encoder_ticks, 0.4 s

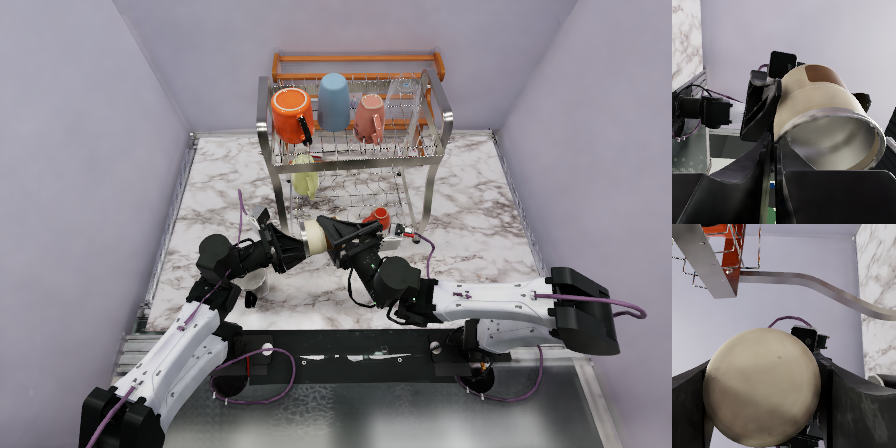R joints 75 76 38 43 47 84, 203 54 284, 89 46 3, 4 -2 -100, 67. L joints -18 41 16 27 48 -101, 175 94 248, 41 -91 1, 15 8 98, 6. Camera -113 42 855, 49 -1 -87, -1 -100 0
2896,2916,2483,2536,2581,3005,67,1839,2518,2234,2352,2590,893,6

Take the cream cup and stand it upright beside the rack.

2894,2915,2479,2519,2578,3004,88,1837,2518,2233,2364,2593,887,0
